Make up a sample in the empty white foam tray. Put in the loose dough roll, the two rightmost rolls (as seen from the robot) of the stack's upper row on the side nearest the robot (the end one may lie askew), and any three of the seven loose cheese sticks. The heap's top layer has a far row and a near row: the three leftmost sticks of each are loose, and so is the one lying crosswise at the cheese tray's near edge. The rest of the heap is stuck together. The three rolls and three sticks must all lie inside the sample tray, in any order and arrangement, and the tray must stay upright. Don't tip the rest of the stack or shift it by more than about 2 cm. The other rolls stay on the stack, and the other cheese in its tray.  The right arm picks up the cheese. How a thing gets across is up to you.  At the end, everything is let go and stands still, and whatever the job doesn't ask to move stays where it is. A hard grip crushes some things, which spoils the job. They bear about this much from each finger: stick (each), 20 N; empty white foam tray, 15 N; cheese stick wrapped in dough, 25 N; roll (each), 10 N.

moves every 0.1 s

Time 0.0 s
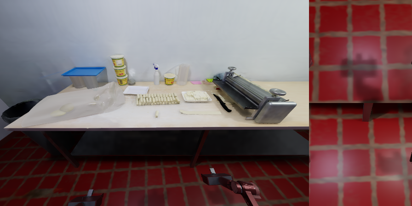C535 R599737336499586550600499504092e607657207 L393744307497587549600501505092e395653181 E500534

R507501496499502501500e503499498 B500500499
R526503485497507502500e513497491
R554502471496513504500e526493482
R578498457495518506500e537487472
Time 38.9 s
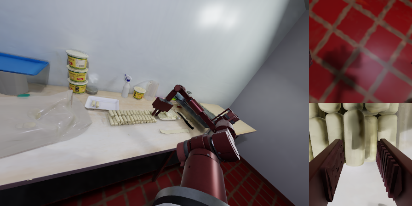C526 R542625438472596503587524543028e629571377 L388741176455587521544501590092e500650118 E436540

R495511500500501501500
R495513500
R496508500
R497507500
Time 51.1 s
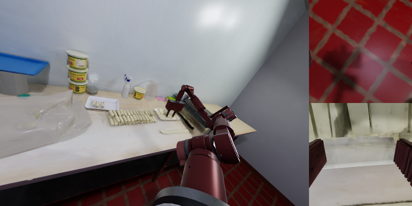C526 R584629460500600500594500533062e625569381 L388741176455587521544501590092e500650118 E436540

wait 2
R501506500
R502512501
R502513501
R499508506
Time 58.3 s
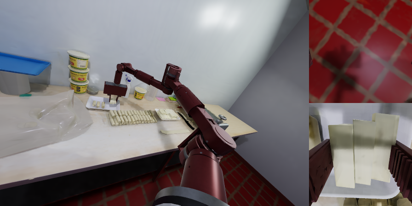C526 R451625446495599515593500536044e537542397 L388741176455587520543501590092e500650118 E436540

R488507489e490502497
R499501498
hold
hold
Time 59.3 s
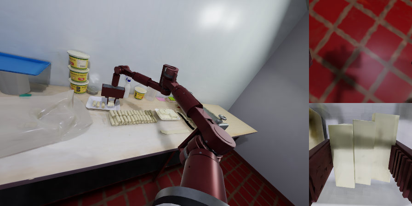C526 R448632444494599514593500536044e535544397 L388741176455587520543501590092e500650118 E436540

R500513503
R500512502
R500508501
R500507501
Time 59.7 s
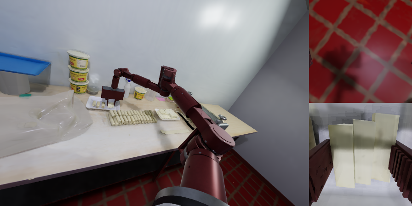C526 R448636445494599514593500536044e534546397 L388741176455587520543501590092e500650118 E436540

R500508500
R500507500
R500503500500500500514
R500500500500500500506
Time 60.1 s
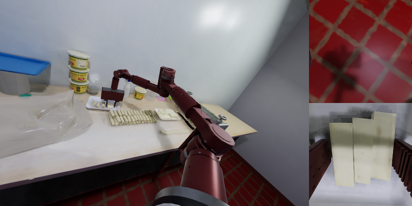C526 R448638445494599514593500536053e533547397 L388741176455587520543501590092e500650118 E436540

hold
hold
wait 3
R501494500
R501488499
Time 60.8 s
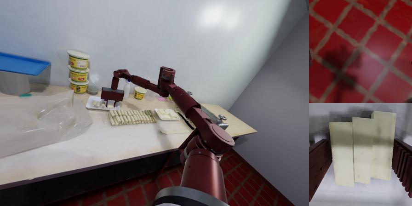C526 R448638445495599514593500536051e533547397 L388741176455587520543501590092e500650118 E436540

R500485499
R500485499
R501486499
R501491500
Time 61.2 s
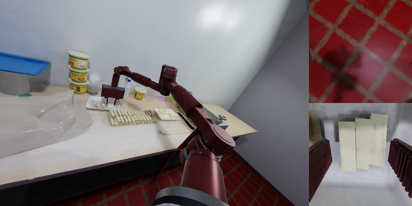C526 R448632444494599514593500536051e534544397 L388741176455587520543501590092e500650118 E436540

R500497500
hold
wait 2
R491480496502500501500e498491497
R473438484507500503500e494471491
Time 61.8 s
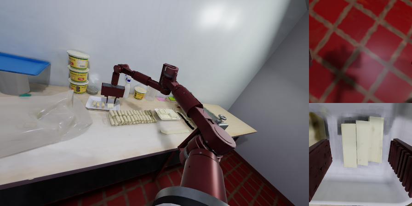C526 R448629444495599516593499536051e534543396 L388741176455587520543501590092e500650118 E436540

R463407476512500504500e493456485
R472421480511500504500e495463486
R488463491505499502500e499482493
R499493499
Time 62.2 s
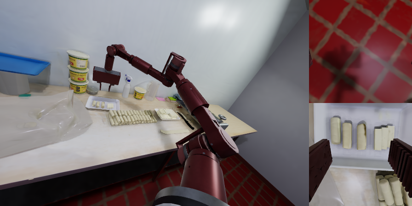C526 R436599435488595528593501537051e532529391 L388741176455587521543501590092e500650118 E436540

hold
hold
hold
hold
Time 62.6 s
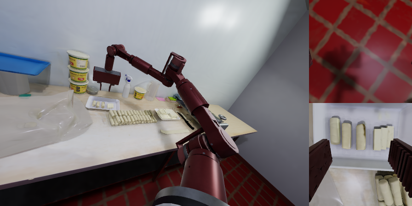C526 R436599436489595528593501537051e532529391 L388741176455587521543501590092e500650118 E436540

hold
hold
hold
hold
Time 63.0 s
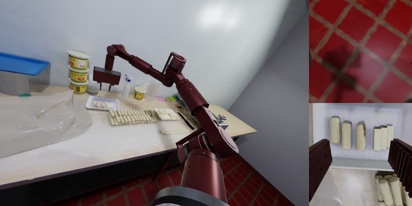C526 R436599436489595528593501537051e532529391 L388741176455587521543501590092e500650118 E436540

hold
hold
hold
hold
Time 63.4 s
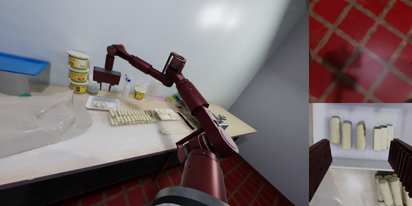C526 R436599436489595528593500537051e532529391 L388741176455587521543501590092e500650118 E436540

done
